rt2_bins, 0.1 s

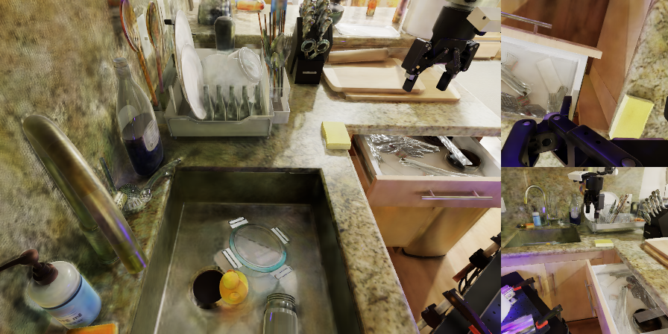R 494 -34 217, 0 9 -100, 37 93 8, 89. Camera 260 618 512, 58 -44 -68, -59 -81 2

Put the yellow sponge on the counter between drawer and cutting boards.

0 145 133 115 125 128 120 0
